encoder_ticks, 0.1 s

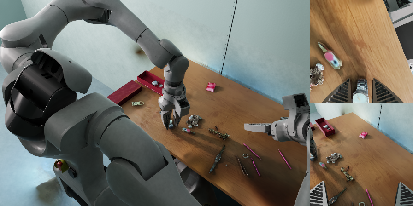R joints -101 -77 29 -109 42 -44 62, 494 -307 232, 41 58 -70, 82 -58 0, 119. L joints -11 21 116 -106 -34 53 -47, 428 23 23, 0 0 -100, -92 39 0, 34. Camera -224 -457 983, 52 46 -72, 66 -75 0
894,1168,2376,811,2523,1553,2758,119,1928,2291,3367,840,1662,2649,1513,34

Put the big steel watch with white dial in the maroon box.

894,1168,2376,811,2523,1553,2758,120,1932,2290,3370,844,1666,2642,1515,35
